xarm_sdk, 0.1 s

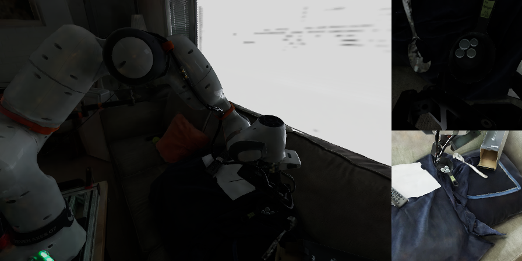R 710 -43 183, 22 5 -98, -27 96 -1, 88. Camera 260 -463 738, 30 84 -45, 94 -35 -2
arm.set_servo_cartesian([709.9, -43.0, 182.7, -179.3, 12.8, -164.2])
arm.set_gripper_position(849)

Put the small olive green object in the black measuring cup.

arm.set_servo_cartesian([702.9, -41.3, 188.5, -180.4, 11.8, -164.0])
arm.set_gripper_position(850)
